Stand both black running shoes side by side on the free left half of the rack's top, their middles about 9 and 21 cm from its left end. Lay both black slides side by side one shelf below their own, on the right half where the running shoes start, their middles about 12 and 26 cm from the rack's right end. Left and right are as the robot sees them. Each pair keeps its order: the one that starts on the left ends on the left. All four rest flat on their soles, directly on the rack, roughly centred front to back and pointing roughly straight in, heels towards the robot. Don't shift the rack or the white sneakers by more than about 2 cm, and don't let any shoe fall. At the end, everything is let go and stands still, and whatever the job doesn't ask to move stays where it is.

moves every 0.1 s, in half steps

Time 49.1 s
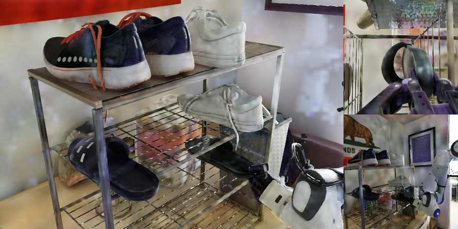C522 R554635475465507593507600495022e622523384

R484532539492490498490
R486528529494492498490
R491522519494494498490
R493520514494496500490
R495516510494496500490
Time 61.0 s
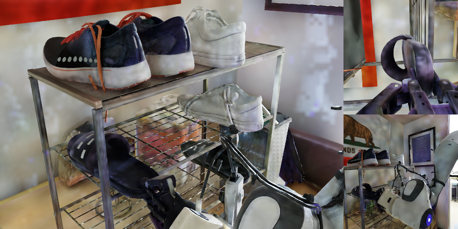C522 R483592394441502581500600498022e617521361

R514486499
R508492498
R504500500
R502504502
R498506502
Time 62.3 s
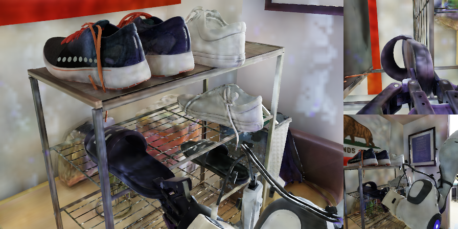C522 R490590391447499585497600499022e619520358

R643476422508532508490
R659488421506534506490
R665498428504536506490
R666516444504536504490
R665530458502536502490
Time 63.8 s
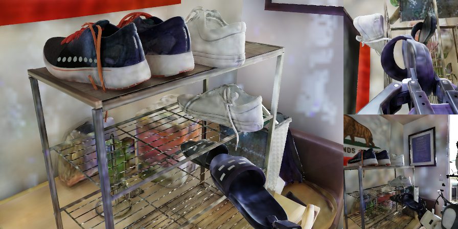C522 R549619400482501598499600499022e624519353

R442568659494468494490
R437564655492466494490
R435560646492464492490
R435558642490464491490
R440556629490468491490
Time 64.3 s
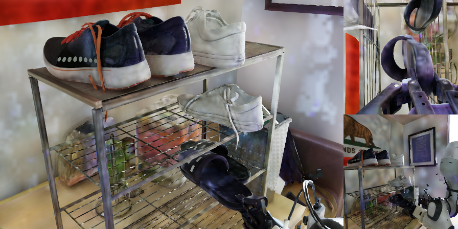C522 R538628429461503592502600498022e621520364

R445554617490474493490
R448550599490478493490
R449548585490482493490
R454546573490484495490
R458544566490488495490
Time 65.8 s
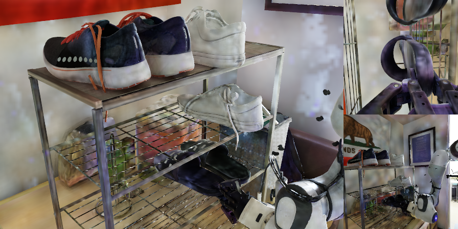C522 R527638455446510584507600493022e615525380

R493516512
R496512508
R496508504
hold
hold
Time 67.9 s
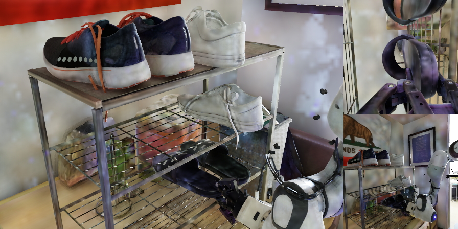C522 R526639456445511583508599492033e614526382

R534502464
R543500456
R549498455
R551498453
R549490457
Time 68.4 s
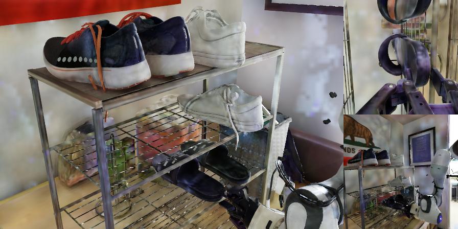C522 R533642449445515582512599490033e617524378

R542472464504504508500
R540458466505504510500
R540452464505504512500
R551448455505502512500
R559444445505502512500
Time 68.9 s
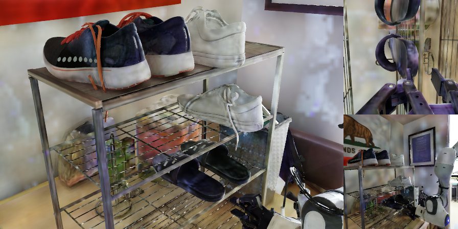C522 R540642441445517582514598488033e621521373

R555442451507502512500
R549442457507502514500
R531446476507502514500
R519452491507504514500
R508460500507504514500
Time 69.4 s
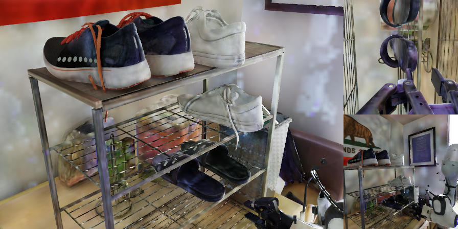C522 R547639434445517582514598489033e627518366

R502464504505504512500
R500468504505502512500
R500468504505502512500
R500474502505502510500
R500482500504502506500
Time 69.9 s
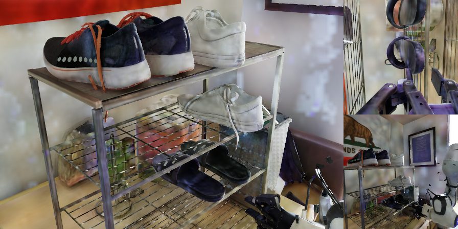C522 R547636434446513583509599491033e628518365

R500490500
hold
hold
hold
hold
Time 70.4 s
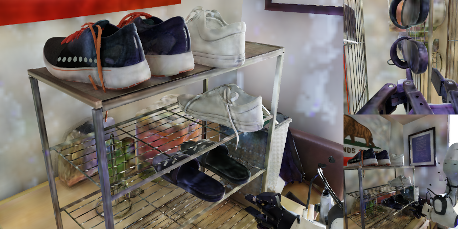C522 R547634434446511583508599492033e629517364

hold
hold
hold
hold
hold
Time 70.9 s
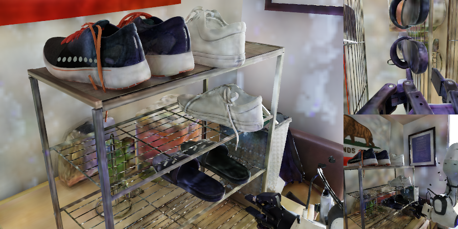C522 R547634434446511583508599492033e629517364

hold
hold
hold
hold
hold
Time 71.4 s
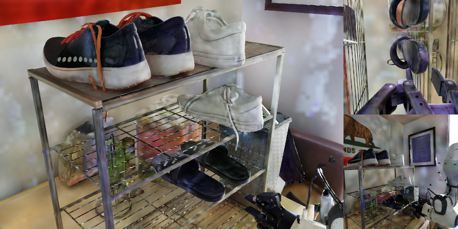C522 R547634434446511583508599492033e629517364

done
